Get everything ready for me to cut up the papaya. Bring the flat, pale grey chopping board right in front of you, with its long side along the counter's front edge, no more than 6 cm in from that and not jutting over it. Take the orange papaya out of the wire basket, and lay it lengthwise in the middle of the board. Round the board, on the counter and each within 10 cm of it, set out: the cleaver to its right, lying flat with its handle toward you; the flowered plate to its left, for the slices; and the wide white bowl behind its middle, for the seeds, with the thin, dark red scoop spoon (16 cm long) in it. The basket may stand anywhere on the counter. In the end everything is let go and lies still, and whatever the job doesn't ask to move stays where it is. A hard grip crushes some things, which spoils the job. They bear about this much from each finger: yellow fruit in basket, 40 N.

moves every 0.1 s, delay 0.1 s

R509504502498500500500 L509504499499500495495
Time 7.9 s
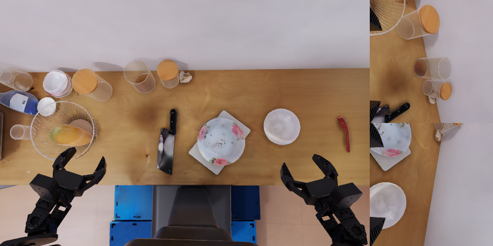C583 R583670243480559578597500525095e577631115 L420669248523557579596502471095e422633118

R517509503496500499500 L518508499498499491495
R524511505495501498491e530498512 L524512499497499487491e496497500
R526512506495501498491e533496513 L527512499497499486493e492495499
R529514505494501498487 L526515497496499487490
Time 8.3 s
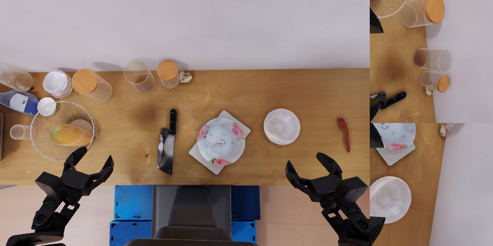C583 R591674245481564574597500525090e584632119 L428673248531555577595485472087e422633118

R529514505494501498491 L528514497497499486492
R528512506494501498490 L528513498497499485489e496498500
R527512506494501499493 L528513499497499485492e490496500
R527512507495500499490 L527515497496499486490
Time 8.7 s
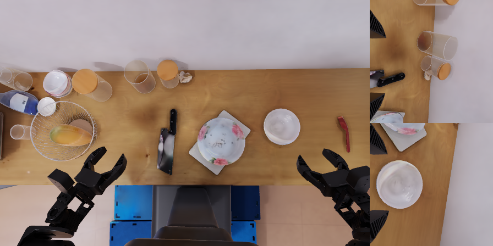C583 R602680246483571568597500523077e594632125 L439677247541552575590465475076e421633118

R528513507495501498493 L528515497496499486493
R528513506494501498490 L528513499497499486490e494501503
R527513506494501499493 L528513499496499486492e488499503
R527513506494501499490 L528516496494500487489
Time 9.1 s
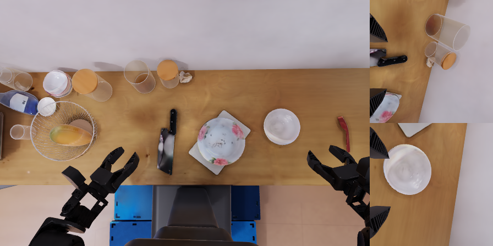C583 R613685248485576563598500522067e602632131 L450683246550547573582447479066e420635120

R527514505494501498493 L528515497494500488492
R527514505494500498490 L528513499493500489490e492507509
R527514505494500499493 L529513499492500490493e488507510
R527514506494501499491 L529513498492501492490
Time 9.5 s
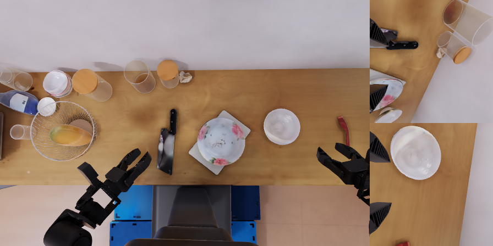C583 R624691249487582556598501521057e609630138 L461688245556546568573433485055e419638123

R527513506494501498493 L529513498492501492493
R527513505494501498492 L528512499491501493491
R527514505494501499494 L528513499490500494494e496513514
R527514505494501499494 L528512499490500495493e495512514
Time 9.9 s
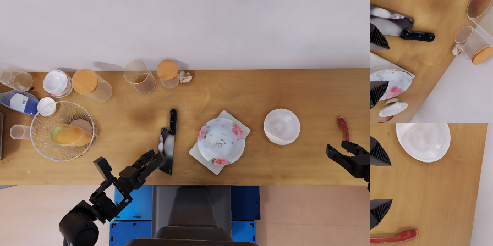C583 R635696251489587549598501520048e616627146 L472693243561550562566425495046e419643127

R527513506494501498500 L529513498490500496500
R527513506494501498495 L529512499490500497495
R527513506494500499500 L529512499489499498500e505515515
R527514505494501499495 L529512499489499498495e502513516
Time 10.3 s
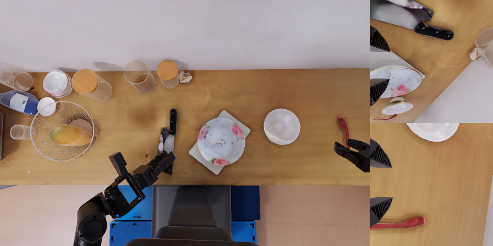C583 R646702253491591541598501519043e621624155 L483699242562557554564424508040e421648133

R528514505494501498500 L530512498490500498500
R527514505494501498495 L529512499490500498495
R527512505494501498500 L529511499490499498500
R516507503497500499500 L519506500494499498500e494507513
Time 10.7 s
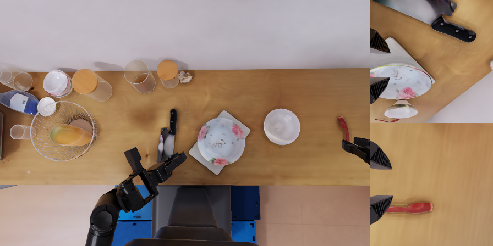C583 R657707254494594533598500518039e625621164 L494705241562564545563425521035e424653138

R513506504497500500500 L517505499494500498500e487505513
R514508503497500500500 L514509498493501500500
R516506504497501499500 L517506499494500499500
R511505502 L512504500496499499500
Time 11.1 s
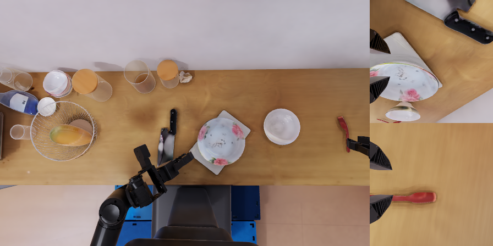C583 R662710255494595530599501517038e627619171 L499707240562567540562427527035e423656143

R509503503498500499500 L511503499497500499500e491502509
R508503502 L509504500497500499500e486502511
R507503502499500499500 L508504499497500500500
R506503501 L507503499
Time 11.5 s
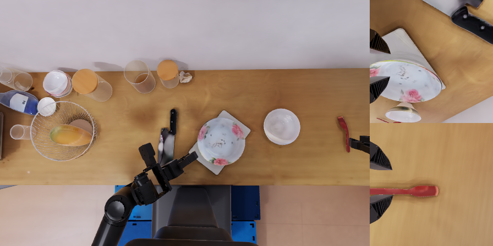C583 R665712255495596528599500517038e627619175 L503708240562569537561427531035e422657146

R506501502499500500500 L506502500498500499500e495502506
R506501502 L506503500e492502508
R506501502499500499500 L505503499498500500500
R504501501 L505502498
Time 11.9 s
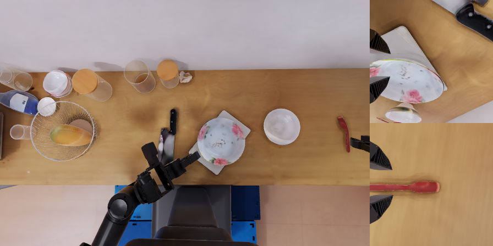C583 R667713256496596526599500517038e627619177 L505709239563569536561428533035e421658148

R502500501 L502501500
Le496500504
Le496500504
hold
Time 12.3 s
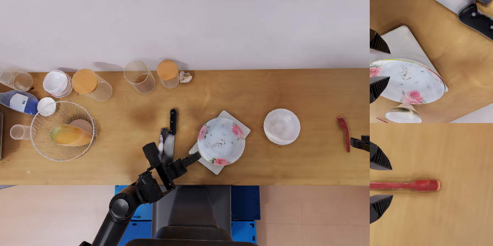C583 R668713256496596526599500517038e627619178 L505710240563569536561428533035e421658148

hold
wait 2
R502508503 L505507503
R503516505 L509515506
R500524506499501501500 L513520508
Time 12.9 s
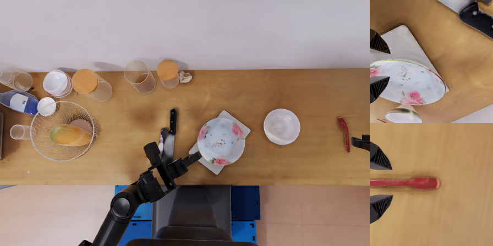C583 R669715257497596526599499517038e626621180 L507712241563569535561428533035e422659150

R499526507 L515522509
R498524508 L516520509e503508519
R497522506 L515517509e500507520
R497516504 L510512506
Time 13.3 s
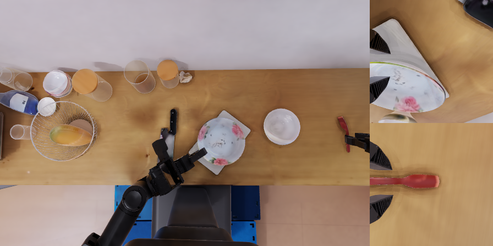C583 R669725259496597525599499517038e623627186 L513720244563569536560428534035e425662155

R497511503 L507508504
R499505502500501500462 L503504503500500500466
R498502501500501501462 L501501502500500500466e497501505
R499501500500500500472 L500500501500500500475
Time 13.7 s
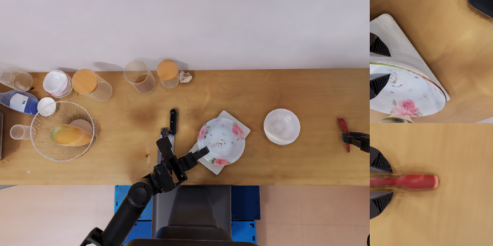C583 R669727260496597525599500516010e621629188 L515722245563569535560428533007e426663158

R499502500500500500490 L500500500500500500493
R498502500500500500490
R498501500500500500490
R498501500
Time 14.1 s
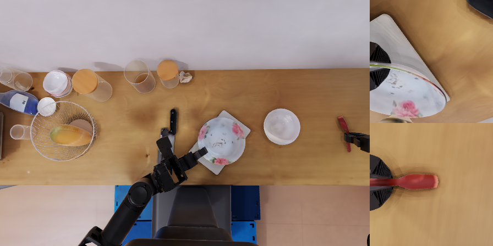C583 R669727260496597525599499516010e621628188 L515723245563569535561428534005e425663158

R499493499 L500492500
R499484499 L500484500
R502475501 L501482501
R502474502 L500486502
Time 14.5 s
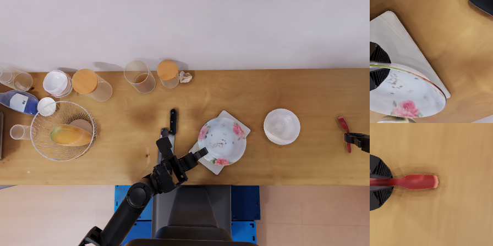C583 R668722260496597525599500516010e623627186 L515718245563569535561428534005e424662158

R501478501 L499490501e491499505
R502482500 L499492501e490499506
R502485501 L500493501
R501491501 L502495501
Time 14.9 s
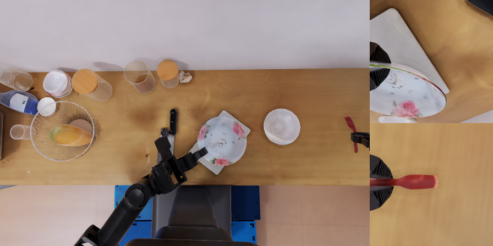C583 R668715260496597525599500516010e625622183 L515715245563569535561428534005e422662159

R500487501 L501490501
R501481500 L500483501
R502484502 L500486501
R501494501 L499495501
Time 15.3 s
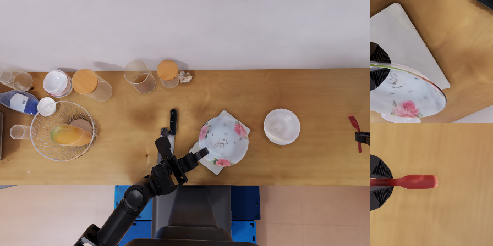C583 R669710260496597526599500516010e626620182 L515711245563569535561428533005e422662159

hold
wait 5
R493497500 L491500498500499500496
R486495500499500500490 L482501495500497500496
R481493500498500500490 L475503493500496501496
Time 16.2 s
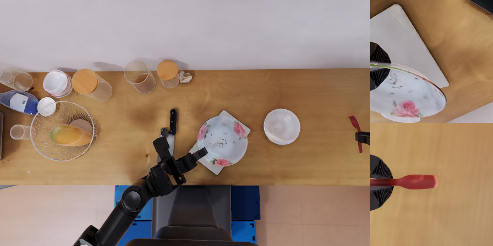C583 R665709260496597524599500515010e627619180 L510711244562569537560428535005e419660156

R479492500498500499490 L473503491499496501496
R477492500498499499490 L471502491499496500496
R476493500498499499490 L471502491500496500496
R477494500498500499490 L471503491500496500496
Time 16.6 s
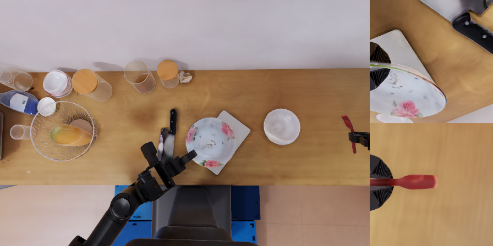C583 R656706259497598520599500515010e627619179 L499712241560569540558428538005e412655150

R476495501498500500490 L471503490500496500496
R475496500498499500490 L471503491499495500496
R475495501498499499490 L471504490499495500496
R475496501 L471503491500496501496
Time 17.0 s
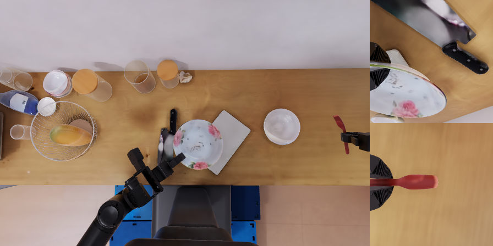C583 R648705259498599517599500516010e626620179 L489713239558569544555428542005e406649144

R474497502498500500490 L471504490499496501496
R474498501 L471503491499496500496e493483483
R474498502498499500490 L471503490500496500496e494483483
R474499500498500500490e497504507 L470503490500495500496
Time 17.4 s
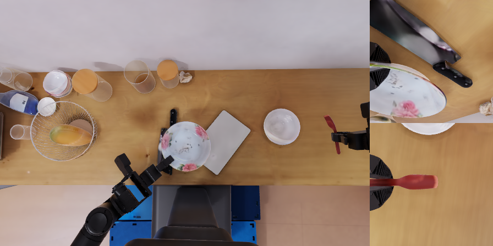C583 R638704259498599514599500516010e625623181 L477714236555569547553428544005e402642139

R475499501498500499490e497505508 L471503490499495500496
R477499501 L470504490499496501496
R474500501498499500490 L471503491500496501496
R478499500e505486513 L471503490500496501496
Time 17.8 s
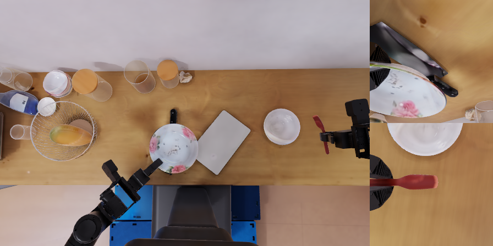C583 R625704259498599510599501516010e625623185 L464715233551569551550428548005e398634133

R481499500497500499490 L470504490499495500496
R480501500497501499490 L469505490499495500496
R478501500498500499490 L469505490499496501496
R478502500498500499490 L470505490499496501496
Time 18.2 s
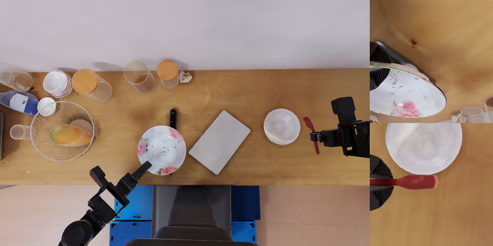C583 R618704259499600507599500516011e625621189 L454715230549569554547428551005e396628130

R477503500497500499490 L470504490499496501496
R477504500 L469505489499495500496
R477505500498500500490 L469505490499495500496e502489491
R476506499497500500490e497500511 L469505489499496501496e503490492
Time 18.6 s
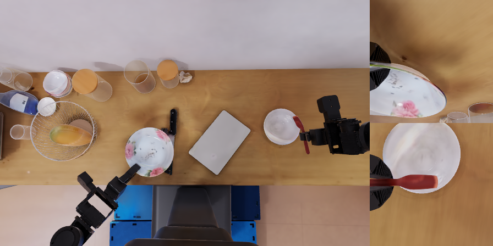C583 R608705259499600504599500516011e624622193 L442716227545569556543428554005e395622128

R477505499497500499490e498496513 L470504490500496501496
R482507499 L470504490499495500496
R483511499498500499490 L470505489499495500496
R486513500 L471505490499496501496
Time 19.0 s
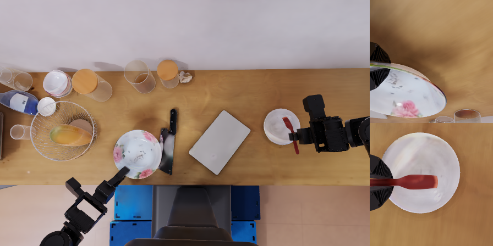C583 R600708259500600501599500516011e622623196 L431717225542569559540427556005e395618126

R491513501e499496507 L476505491499497500496
R495511501e502492506 L481504493499497500496
R500505500 L489503495
R500505500 L495507498
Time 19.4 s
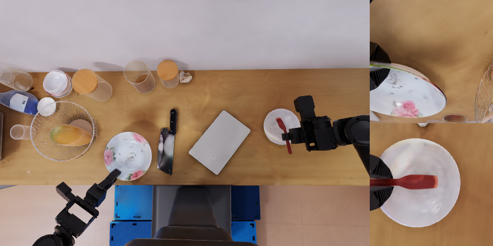C583 R597712259500600500599500516010e622623198 L423718223539570560538428558005e395617125

R501506501 L498510499
R500507501e501494505 L498511498
R499507501e501493506 L499509499
R503504501 L499508500
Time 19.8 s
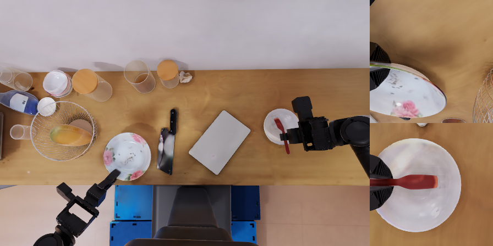C583 R597715259500600500599500516010e622622199 L423722222539570560538428558005e395618126

R501503501 L499506500
R501504501 L499506500
R500505501 L499506499
R499505500e500496505 L500506499
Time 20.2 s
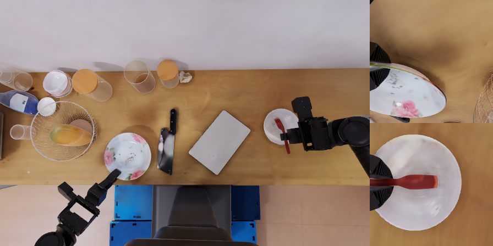C583 R597716259500600500599500516010e622621199 L423724222539570560538428558005e395619126

R499503500e501495505 L499504500
R502500500 L500502500
hold
hold
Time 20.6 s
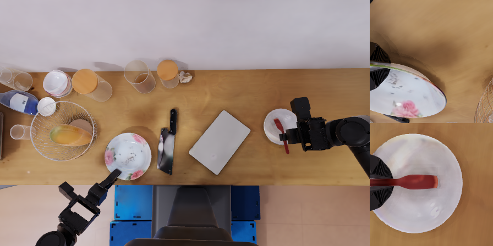C583 R597717259500600500599500516010e622620200 L422724222539570560538428558005e395620127

hold
R500500501499500500518 L500501500500500500530
R500500501499500500518 L499501500500500500530
R500500501500500500516 L499501499500500500525
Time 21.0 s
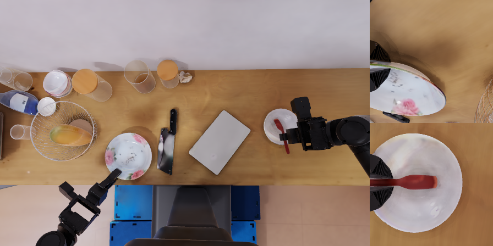C583 R597717259500600500599500515021e622620200 L423724223539569560538428558024e395620127

R500500499500500500507 L499502498500500500510
L500501499
L500501499
hold
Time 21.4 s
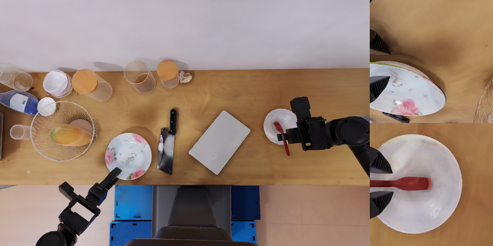C583 R597717259500600500599500516027e622620200 L422724222539569560538428558033e395619126

hold
R500487501 L497494494
R499474501 L493487488
R491474507 L490481483
R482481510501498500500 L489479481
R478493510 L497480483497506504500
